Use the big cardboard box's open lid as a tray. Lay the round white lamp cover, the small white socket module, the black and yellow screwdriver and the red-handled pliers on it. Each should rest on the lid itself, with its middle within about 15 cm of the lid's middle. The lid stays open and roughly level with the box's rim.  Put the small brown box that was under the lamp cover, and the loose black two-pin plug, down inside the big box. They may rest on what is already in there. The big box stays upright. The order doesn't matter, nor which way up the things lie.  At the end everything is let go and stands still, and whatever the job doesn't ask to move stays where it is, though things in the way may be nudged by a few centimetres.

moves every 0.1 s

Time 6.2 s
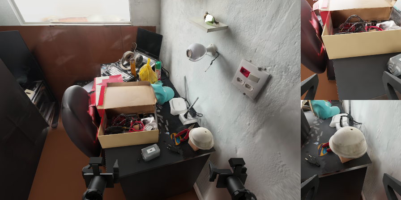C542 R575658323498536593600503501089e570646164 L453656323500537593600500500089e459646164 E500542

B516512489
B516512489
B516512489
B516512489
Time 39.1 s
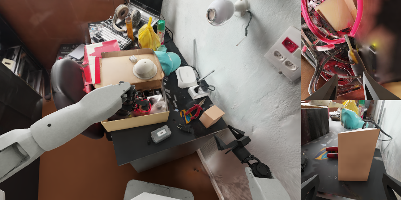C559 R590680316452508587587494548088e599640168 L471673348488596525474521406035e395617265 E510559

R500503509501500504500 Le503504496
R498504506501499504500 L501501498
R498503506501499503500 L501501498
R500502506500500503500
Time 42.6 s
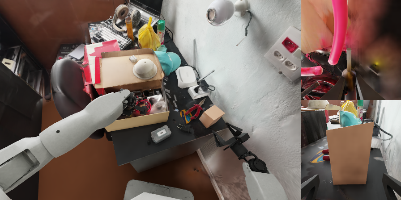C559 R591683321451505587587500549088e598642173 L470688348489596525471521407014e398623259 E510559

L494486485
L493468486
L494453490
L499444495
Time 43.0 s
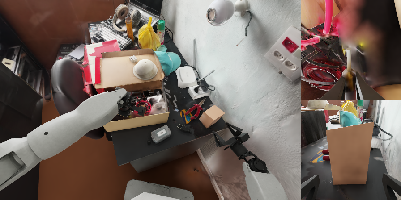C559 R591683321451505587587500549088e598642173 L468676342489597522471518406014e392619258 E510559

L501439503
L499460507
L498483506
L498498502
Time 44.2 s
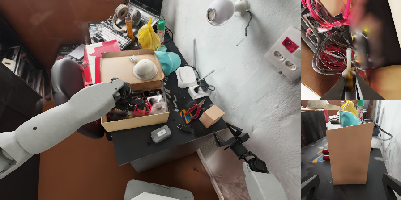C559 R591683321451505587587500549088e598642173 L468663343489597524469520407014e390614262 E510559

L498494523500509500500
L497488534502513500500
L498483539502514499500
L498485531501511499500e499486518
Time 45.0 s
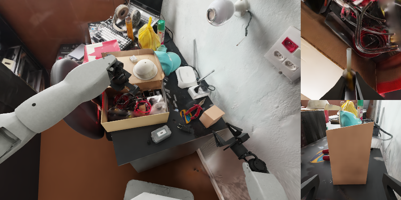C559 R591683321451505587587500549088e598642173 L465656365499597526442520421014e391608273 E510559

L498486534501514500500
L500488528500512500500
L501488530501512500500
L500491534501514500500
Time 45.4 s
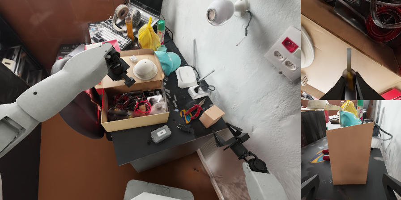C559 R591683321451505587587500549088e598642173 L464652378504596526426520436014e394606279 E510559

L502492528501511499500
L500496530500511500500
L500501533500515500500
L502500528500511500500
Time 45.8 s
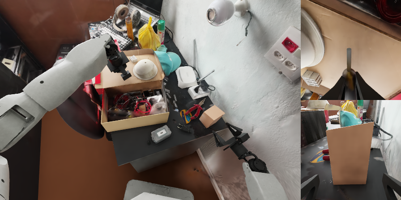C559 R591683321451505587587500549088e598642173 L463653390509597525416520450014e399604285 E510559

L501503523501510500500
L502508520501511500500
L501511518500510500500
L500508514499507501500
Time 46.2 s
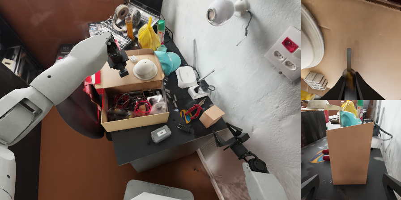C559 R591683321451505587587500549088e598642173 L463657397512597523410520462014e403604289 E510559

L501506509500505500500
L502505506501503500500
L501507502500503500500
L502507501
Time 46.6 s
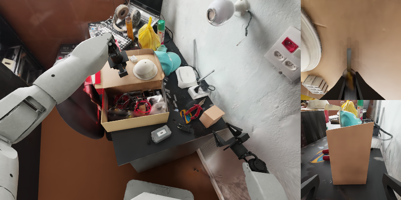C559 R591683321451505587587500549088e598642173 L463660398513597523408520466014e404604291 E510559

L502507502500502500500
L501506502e499494503
L501506501500503500500e498493504
L500501502
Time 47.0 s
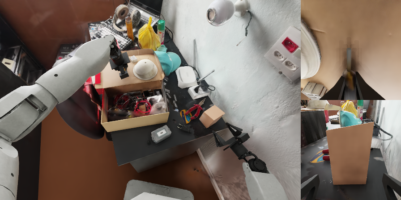C559 R591683321451505587587500549088e598642173 L464662399514596523407521469014e405603292 E510559

hold
hold
hold
hold
R494499508500501501500 L499500500500500501528
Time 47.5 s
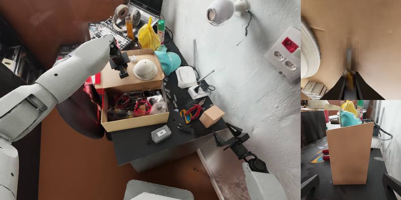C559 R591683321451504587587500549088e598642174 L464662399514596523407521469018e405603292 E510559

R488498516500502501500 L499500500500500501528
R484498525 L500493499500500500518
R483499529 L499486499
R490499526 L498483489500501500500
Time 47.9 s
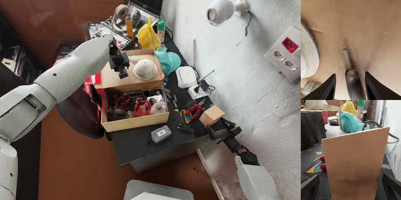C559 R584683330452504588588501548088e594645180 L464661398514597522407520469040e403602291 E510559

R494498520 L500479480501502500500
R496499511 L501487470502505501500e473488486
R497501506 L500498464501508503500e472489483
R498502504 L500503461501509503500
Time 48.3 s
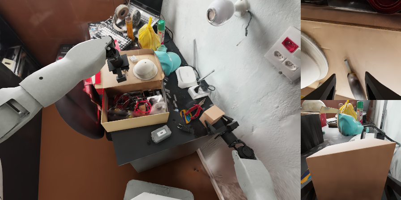C559 R583682334452503588588500548088e593646185 L465656387514596523404519478040e394598286 E510559

R499503502 L502499463502509502500
R499501501 L502499462502509502500
R499500502 L501500462501509502500
R500500501500500499493 L501501462501509502513
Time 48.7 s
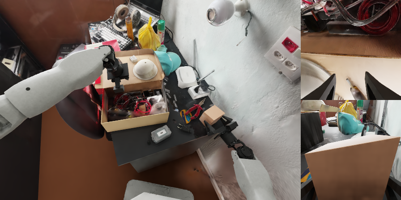C559 R582683335452504588588500548087e593646185 L467655373515596524402518491043e386596279 E510559

R500500501500500499493 L502501462501510502513
R500500500500500500486 L502500462501510502507
R500500500500500500486 L502500462502509502510
R500500500500500500486 L502500462502509502510
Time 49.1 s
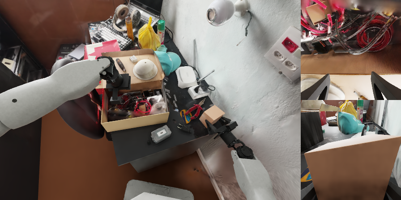C559 R582683335452504588588500548067e593646185 L469655358516596524401515505059e380593273 E510559

R500499500500500500486 L502500461501509503506
R500499500500500500486 L503500462501510503510
R500499500500500500486 L504499462502510502510e485485488
R500499500500500500486 L503499462501509502505e486484488
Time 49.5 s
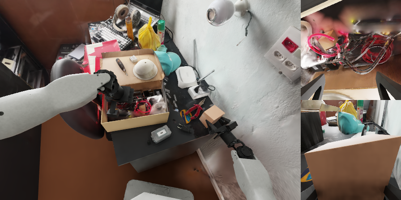C559 R582683335452504588588500548062e593646185 L471656342516596523403512519071e374589267 E510559

R500499500500500500493 L501498464502509502510
R500499500500500500493 L503495467503509502510
R500499500500500500493 L502498463502509502505
L503501460500510502508
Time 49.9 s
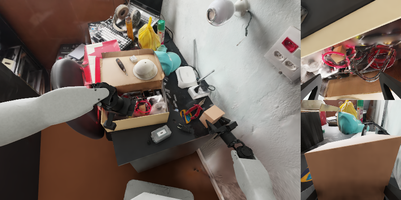C559 R582683335452504588588500548062e593646185 L472654331517595525405509530080e370585263 E510559

L502501460501510502507
L503499463502509502500
L503499462501509502500
L504500461501510501500
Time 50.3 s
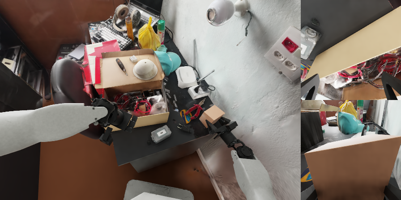C559 R582683335452504588588500548062e593646185 L474655314518595524411506545086e367582258 E510559

L503499462501510501500
L502500462501509502500
L503499462501509502500
L504499461501510502500
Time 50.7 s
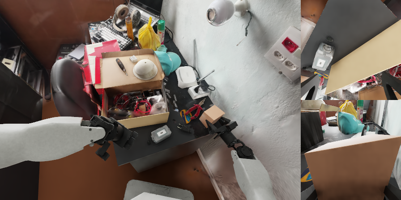C559 R582683335452504588588500548062e593646185 L476655299519595524418502557086e364579254 E510559

R500494500 L504499461501510502500
R499489500 L504499462502509501500
R499489500 L503499471501506501500
R498481500 L501499485
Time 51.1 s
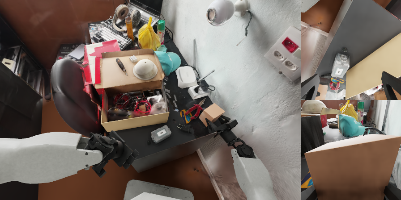C559 R581680336452504588588500548062e593646185 L478655286520595523425500566086e363579251 E510559

R498477500 L500499497
R498478499 L499499502
R502482500
R502485499
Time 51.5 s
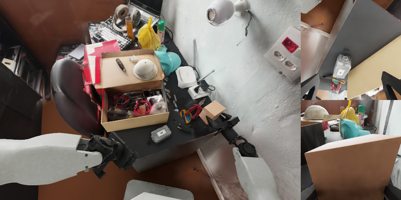C559 R579672336452504587588500548062e594646183 L478655285520595523425501566086e363578251 E510559

R501486499 Le500495505
R501488499 Le500494505
R501490499 L500496504
R501490500 L500497504
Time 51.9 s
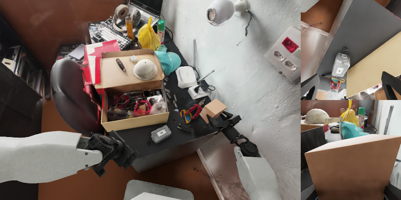C559 R579669336452504587587500548062e594645182 L478654287520595524425500566086e363578252 E510559

R501490500 L500501497
R502490500 L500502495
R502492499
R502495499
